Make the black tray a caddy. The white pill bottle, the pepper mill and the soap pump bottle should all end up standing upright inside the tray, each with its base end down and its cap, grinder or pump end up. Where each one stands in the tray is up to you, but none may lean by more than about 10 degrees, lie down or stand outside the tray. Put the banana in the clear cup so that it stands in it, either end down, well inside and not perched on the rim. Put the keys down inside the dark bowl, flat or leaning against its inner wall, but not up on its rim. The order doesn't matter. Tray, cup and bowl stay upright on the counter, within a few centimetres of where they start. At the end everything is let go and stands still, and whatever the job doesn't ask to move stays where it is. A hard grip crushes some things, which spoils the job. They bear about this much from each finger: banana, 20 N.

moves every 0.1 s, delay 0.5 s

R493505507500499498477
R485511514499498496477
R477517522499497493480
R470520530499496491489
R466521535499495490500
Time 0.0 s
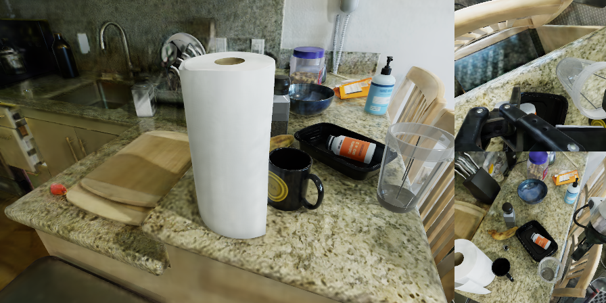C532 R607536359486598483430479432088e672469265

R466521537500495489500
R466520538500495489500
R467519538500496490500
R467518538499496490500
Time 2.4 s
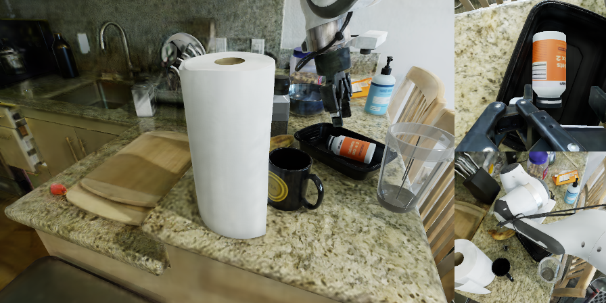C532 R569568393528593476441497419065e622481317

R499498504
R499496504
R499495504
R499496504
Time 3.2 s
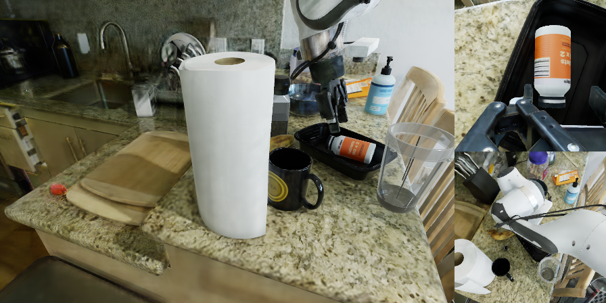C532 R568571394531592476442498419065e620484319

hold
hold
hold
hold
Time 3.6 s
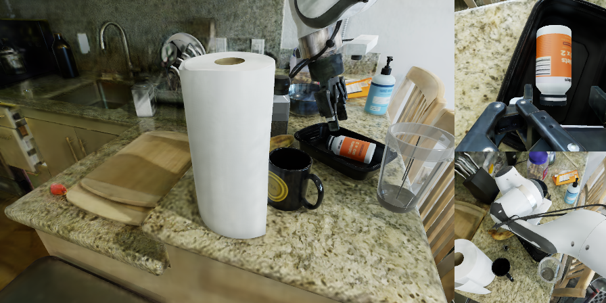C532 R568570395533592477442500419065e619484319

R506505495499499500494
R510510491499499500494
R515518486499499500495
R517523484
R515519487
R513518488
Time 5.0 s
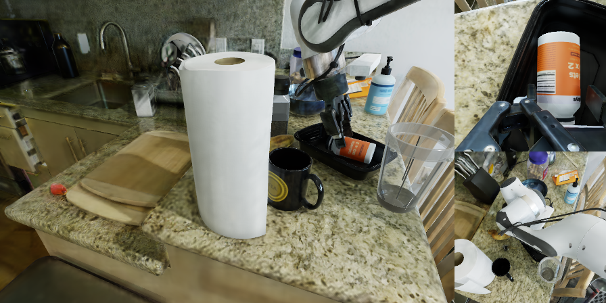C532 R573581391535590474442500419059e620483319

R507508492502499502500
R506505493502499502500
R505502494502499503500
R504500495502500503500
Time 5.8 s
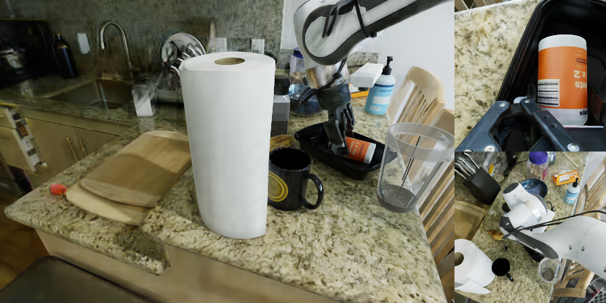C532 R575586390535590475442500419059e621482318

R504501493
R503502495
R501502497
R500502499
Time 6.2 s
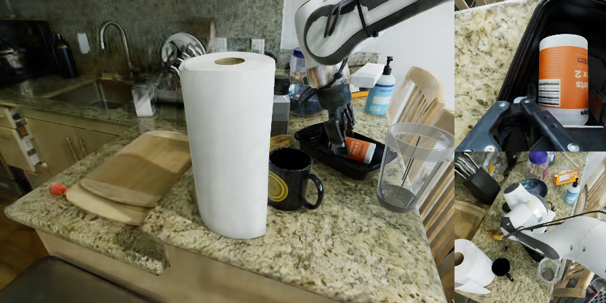C532 R575585390534591476442500418059e622482317

R499502500
R498501501
R498500501
R498500502
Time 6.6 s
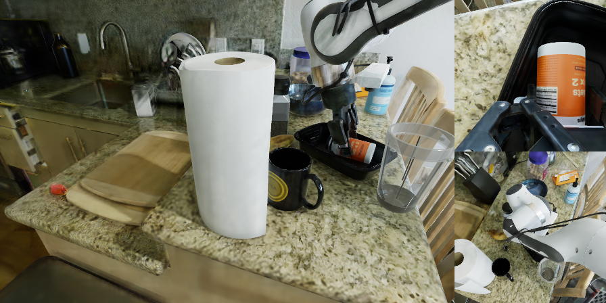C532 R576585388533592477442500418059e623480316

R498500502
R498500502
R499500502
R499500502
R499500502
R499500502
R499500502
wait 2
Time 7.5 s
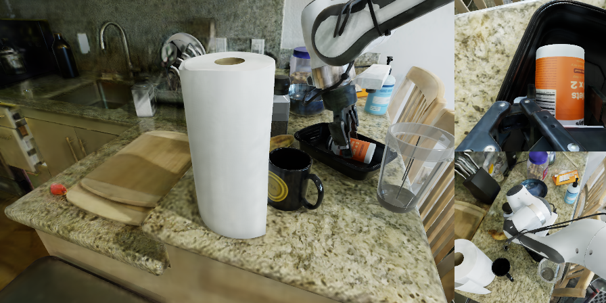C532 R576585388533592477443500418059e623480315

hold
hold
hold
hold
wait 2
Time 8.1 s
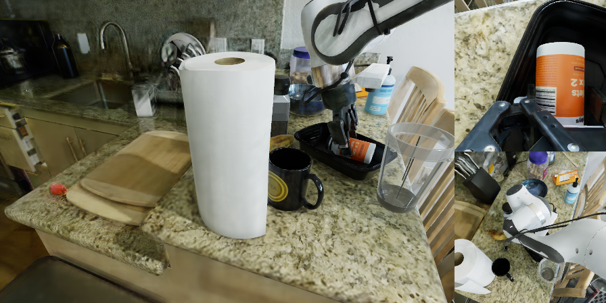C532 R576585389533592477443500418059e623480315

hold
R501499499499501499460
R501499499499501499460
R501500500500501500460
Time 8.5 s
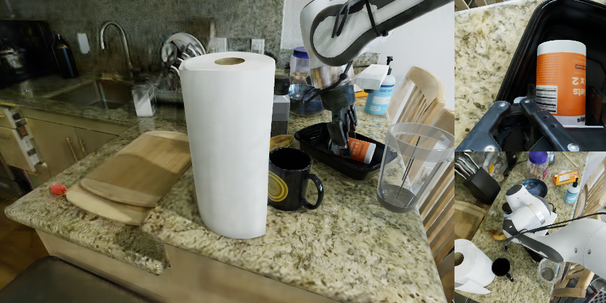C532 R575585389533592477443500418059e623480316

R500501500500500500460
R500500500500500500460
R500500500500500500460
hold
hold
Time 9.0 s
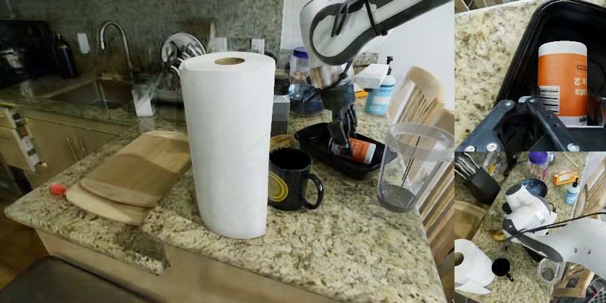C532 R576585389533591476443500418050e623480316

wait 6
R500492500499499503490
R500483500498498505490
R499480499496495512490
R498477497494492519490
R498477495494491524490
R499479494494490526490
R499482493496489527490
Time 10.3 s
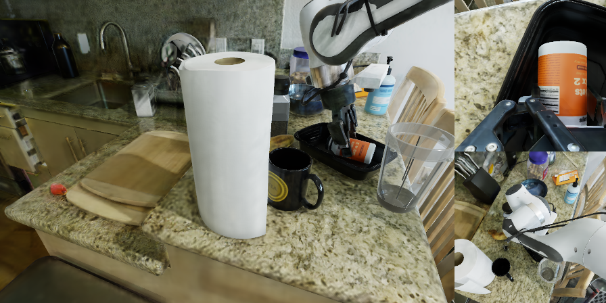C532 R576585389533591477443499418050e624480316

R498484492496489528490
R497485492498489528490
R497485492498489528490
R498485493500489528490
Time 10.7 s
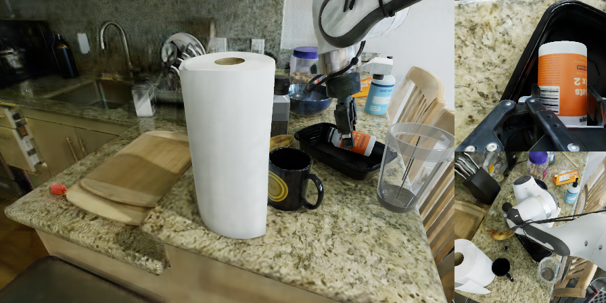C532 R575579391519594472452484414050e627478315

R497485493500489528490
R498485494502490528490
R498484495502490528490
R498484496503491528490
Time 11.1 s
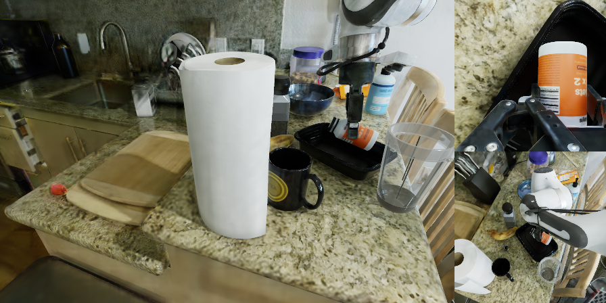C532 R575575391498595467468468410050e633475313

R498484496504491528490
R498484496504492528490
R499484496505492528490
R500484495505493527490
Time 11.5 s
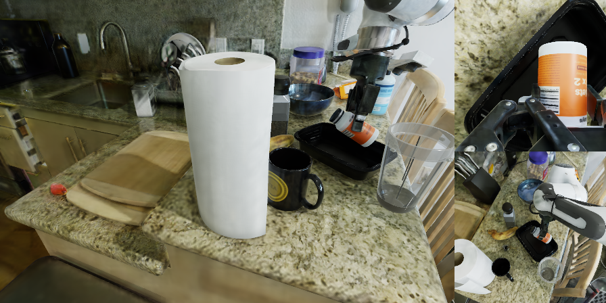C532 R575571392477590464489461409050e638473312

R500484494505493527490
R500485494505493527490
R500487494505493528490
R500491494506494528490
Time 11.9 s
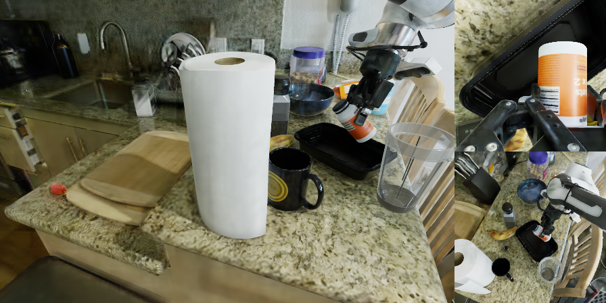C532 R574567393457582462509462408050e641472312

R499494495507495528490
R499499496507495528490
R498503497507496528490
R498506498507497526490
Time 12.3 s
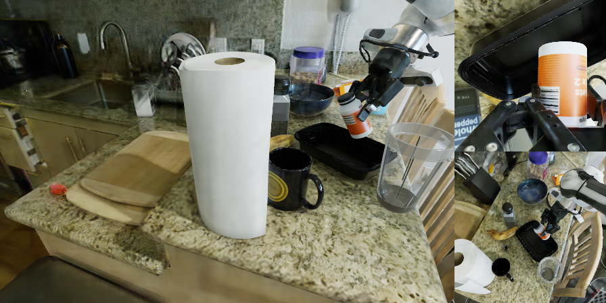C532 R574564394440570461526471408050e644472313

R498507498507498525490
R499505498505499517490
R499502498503500510490
R498498498501501505490
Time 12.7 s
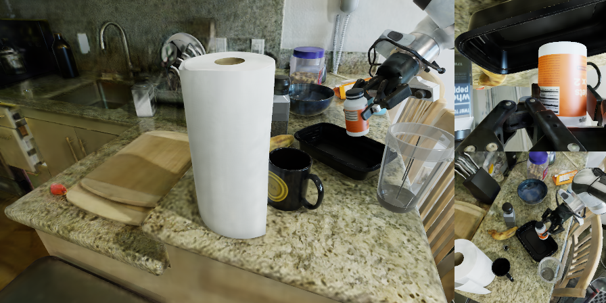C532 R574563393426554460538486409050e645473315

R497495498501501504490
R498494498501502503490
R498495498500502503490
R499496498
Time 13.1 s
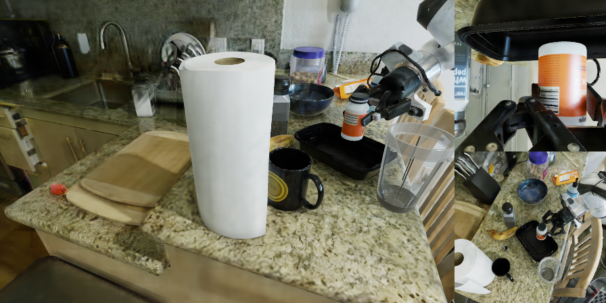C532 R574566393418542460543498410050e645475319

R500498497
R501499497
R502499497
R502498497
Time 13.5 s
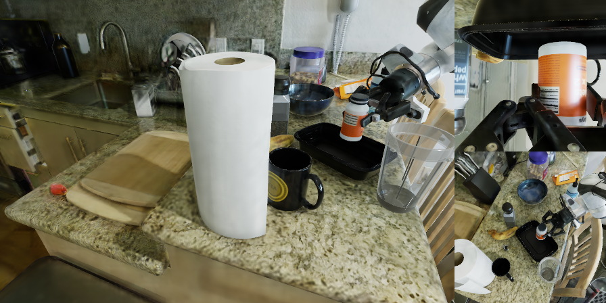C532 R573565393417540461543499410050e645475320

R501498498
R500498499
hold
hold
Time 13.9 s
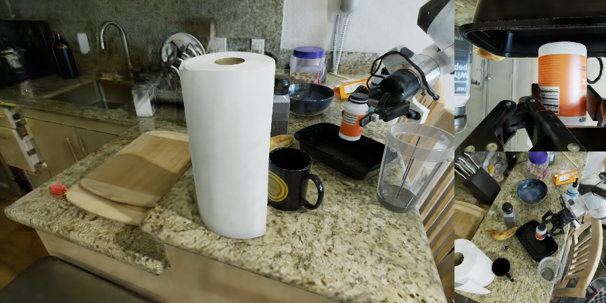C532 R573565393417539461542500409050e646475319

hold
hold
hold
hold
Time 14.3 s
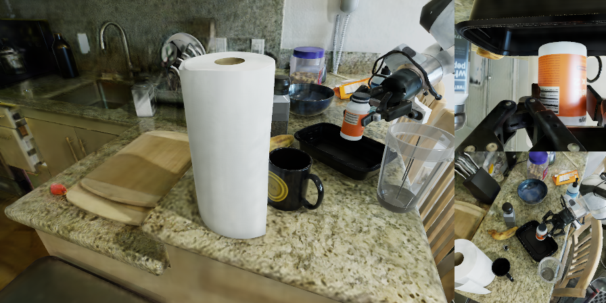C532 R573564392416539461542500409050e646475319

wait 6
R500509501
R500517501
R500524501
R499526501
R499525502
R498521502501499499490
R498514502
R498512503
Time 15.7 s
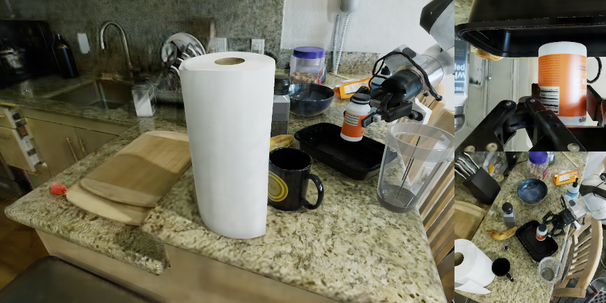C532 R574567392416539461541499409050e646475319

R498511503
R498512503
R498514503
R498513503
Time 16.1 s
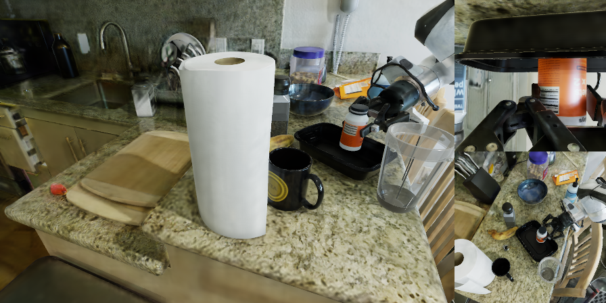C532 R574572392417540461542498409050e645476322

R498511503
R498507503
R498505503
R498504503
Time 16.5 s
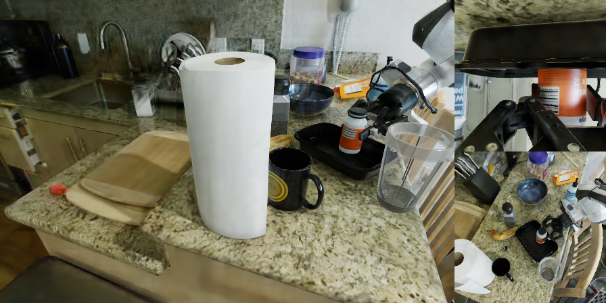C532 R574574392417540461542498409050e644477322

R498504503
R498503503
R498502503
R498501503
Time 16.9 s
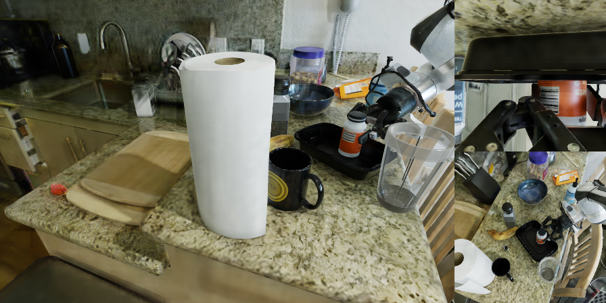C532 R574576392417540461542498409050e644478323

R499500502
hold
hold
hold
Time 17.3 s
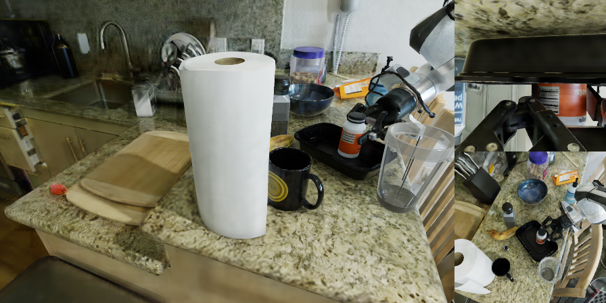C532 R574577392417540461542499409050e644478324

hold
hold
R500500500500500500520
R500500500500500500520
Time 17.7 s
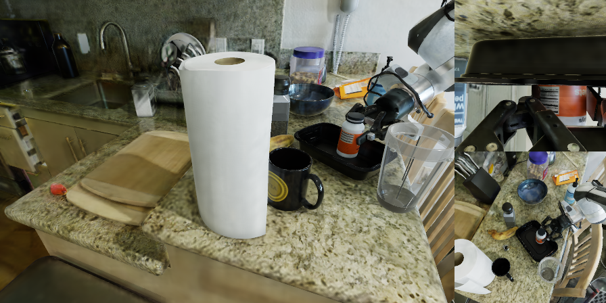C532 R573577392417540461542499409050e644478324

R500500500500500500520
R500500499500500500514
R500500499500500500505
hold
hold
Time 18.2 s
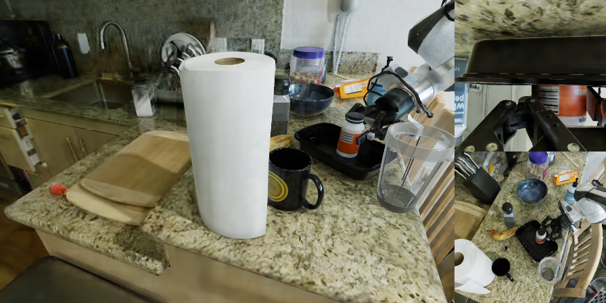C532 R573577393417540461542499409056e644478324

hold
hold
hold
hold
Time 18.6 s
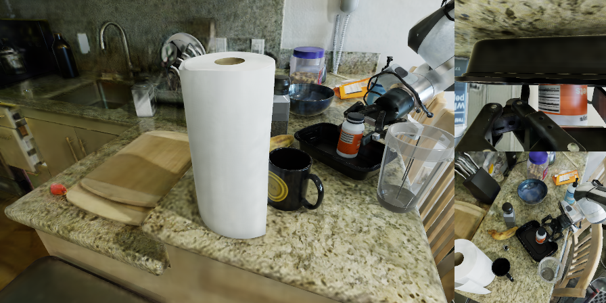C532 R573577393417540461542499409069e644478324

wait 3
R506491502
R512481504
R519470508
R525460509
R523457510500502492500
R519458509501504485500
R502463508502505479500
R487468510503507475500
R475473511504508474500
R469477512504508474500
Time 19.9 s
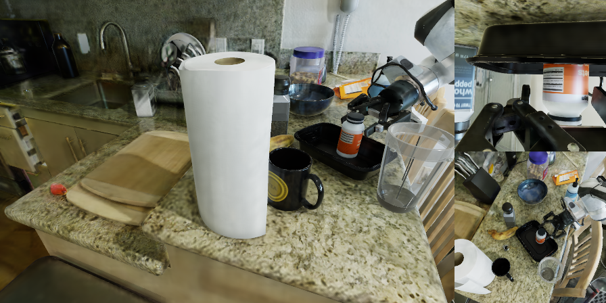C532 R577570397416541463541501409069e645476321

R469479514505509475500
R471481517505510476500
R473481519505511477500
R474480520506512477500
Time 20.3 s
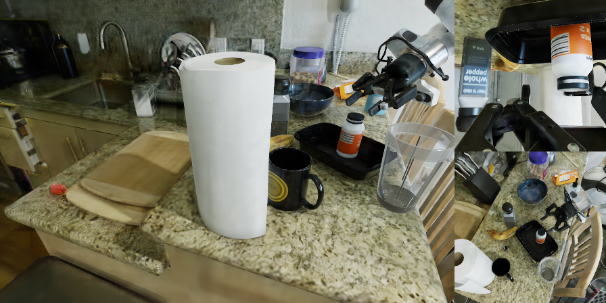C532 R575560400424557470535496406069e646473314

R473480521507512478500
R472479522507513478500
R471479524508513478500
R470480527508514479500
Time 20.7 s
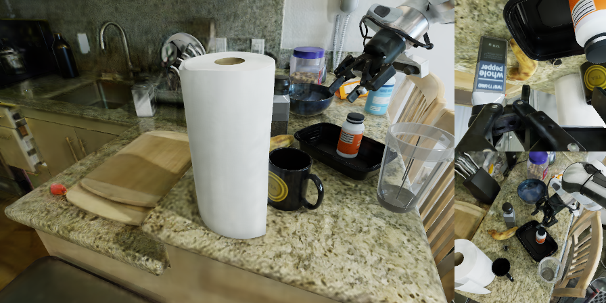C532 R563553404437575479526494404069e643471309

R469482529509514479500
R470484530509514481500
R478490527507511485500
R481492526507510487500
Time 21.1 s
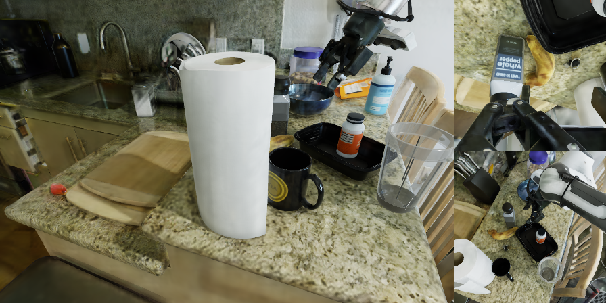C532 R554547407453588491514497401069e639471308

R486493524506509488500
R488493522505509488500
R490492519504508489500
R495494516503507491500
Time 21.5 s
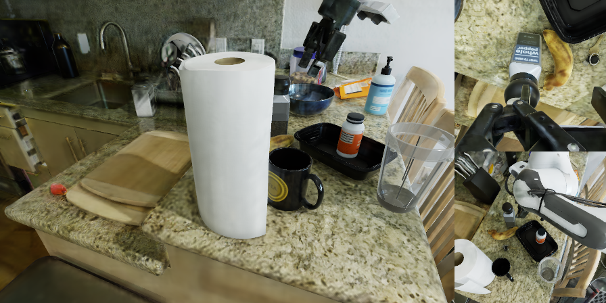C532 R544541411468595503503504400069e633473309

R498499516503506493500
R501503515502505494500
R503506514502505494500
R503507513502505494500
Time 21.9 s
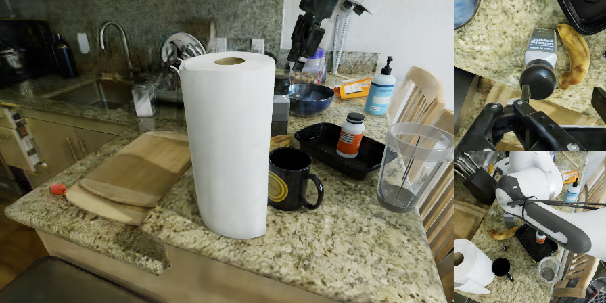C532 R538539415477597510498510401069e628476312

R502507512502505494500
R502506511502505494500
R503504511502504495500
R505501510502503495500
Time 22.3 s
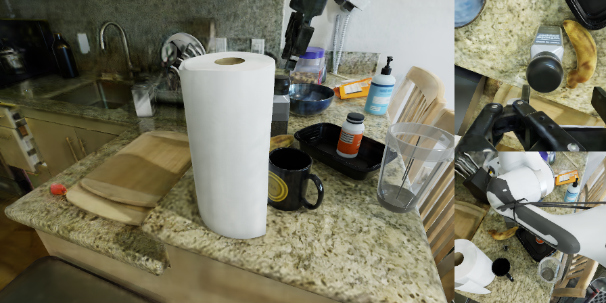C532 R536539416480597512495512401069e625478314

R506500510502503496500
R507499510502503496500
R507499509501503496500
R507499509501503496500
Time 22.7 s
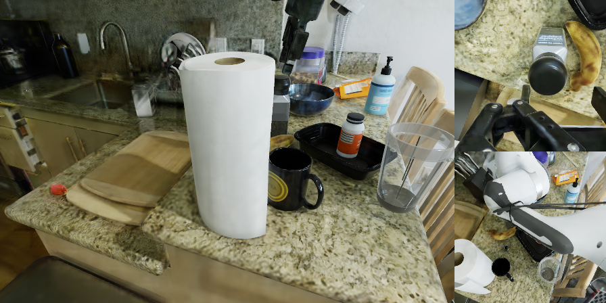C532 R534542417483598514494513401069e624479315

R505499507501503497500
R503500505
R501500502
hold
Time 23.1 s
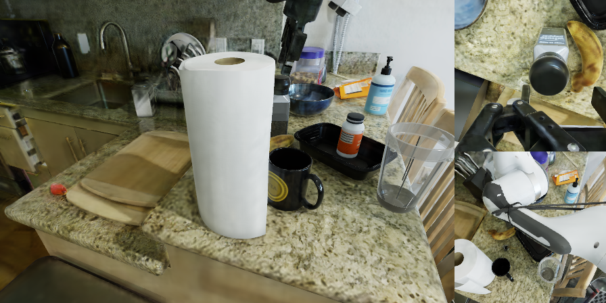C532 R535542418484598514494514401069e623480316

hold
hold
hold
R500509500500500500507
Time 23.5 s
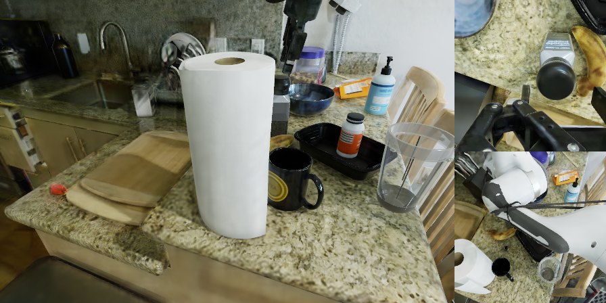C532 R536542420487598516492515401069e622481316

R498517501500499500507
R497524502500499500505
R497526503
R496524503
R497520503
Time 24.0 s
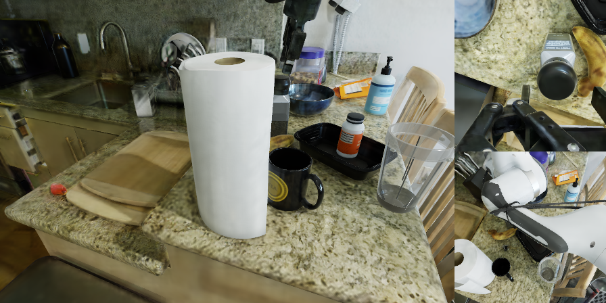C532 R536542420487598516491515401071e622481317

R497513502
R498510501
R498509500
R498510500
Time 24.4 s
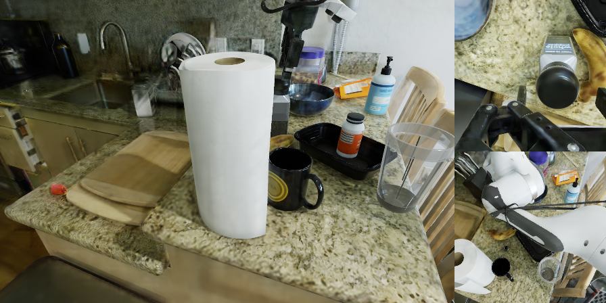C532 R535548420488598514492513401076e621482318

R498512500
R498513501
R498510501
R498507500
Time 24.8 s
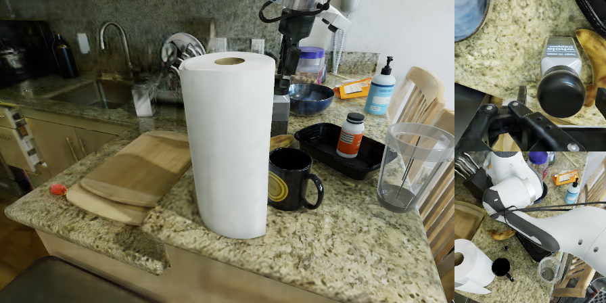C532 R535551421488598514492513401076e620483319

R499504500
R499502499
R499502499
R499502499
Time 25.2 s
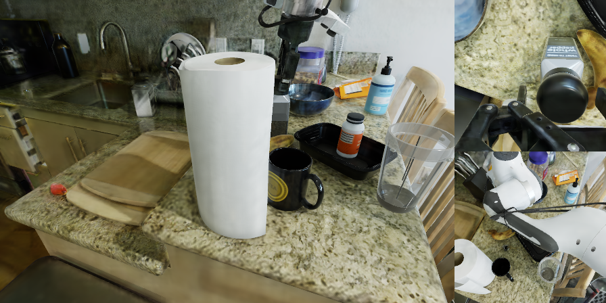C532 R534554421489598514492514401076e620484319

R500502498
R501501497
R502499497
R502497496
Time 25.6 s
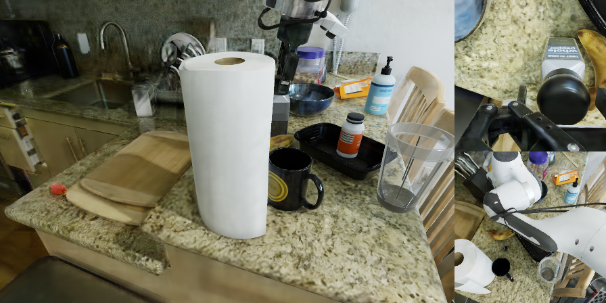C532 R534554422488598515492514401076e619484319

R501496496
R501497497
hold
hold
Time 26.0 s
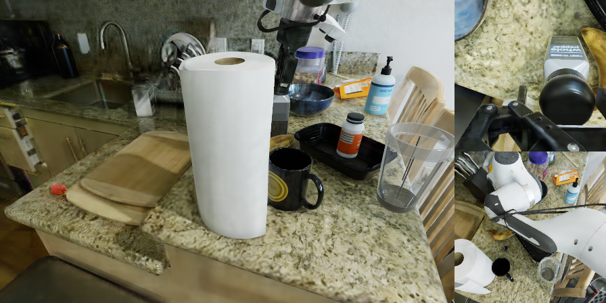C532 R534556422487598516491515401076e620484319

R499502501
R499502501
R499501502
R499501502
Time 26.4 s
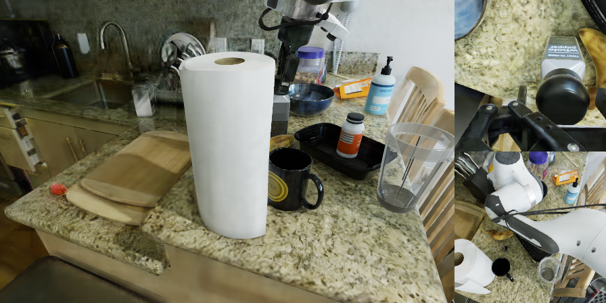C532 R534554421487598516492515401076e620483318

R499500502
R498500502
R498500501
R498500501
R498500501
R498500502
R499500502
R499500502500500500460
R499500502500500500460
R498500502500500500460
R498500501500500500460
R499501501500500500460
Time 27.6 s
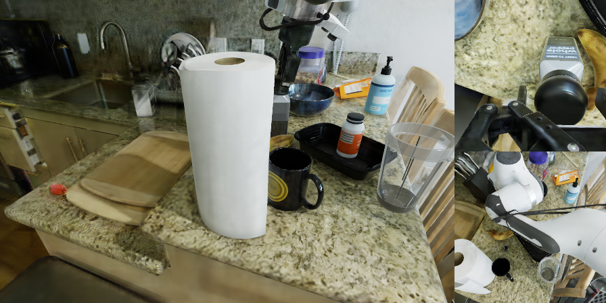C532 R534555421487598515492515401076e621483318

R499501501500500500460
R499501500500500500460
R500501500500500500460
hold
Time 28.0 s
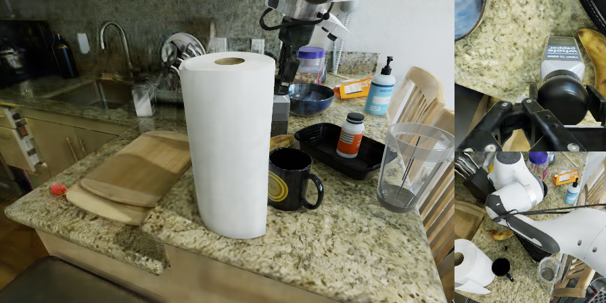C532 R534555421487598516492515401052e620483318

hold
hold
hold
hold
